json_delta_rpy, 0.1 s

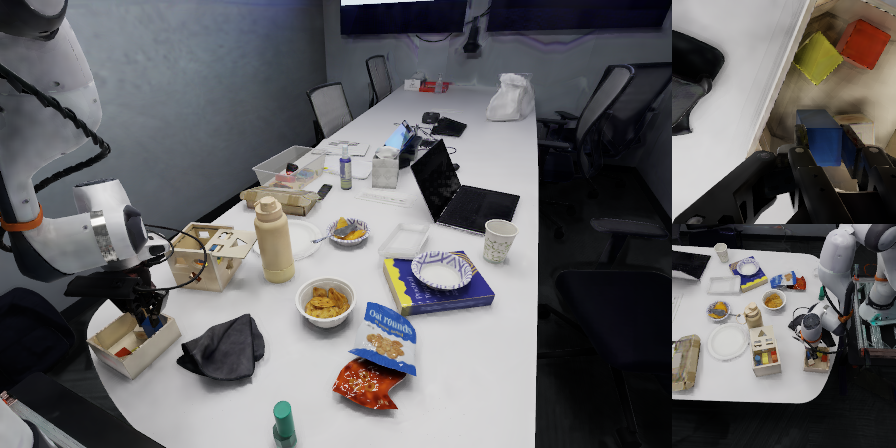R 320 230 66, -9 -3 -100, -32 95 0, 28. Camera 27 -412 649, 76 37 -53, 41 -91 -4

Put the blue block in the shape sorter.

{"arm": {"position": {"x": -3.3, "y": -1.9, "z": 13.0}, "rotation": {"roll": -0.1, "pitch": -0.1, "yaw": 0.2}, "grip": 0.00}}
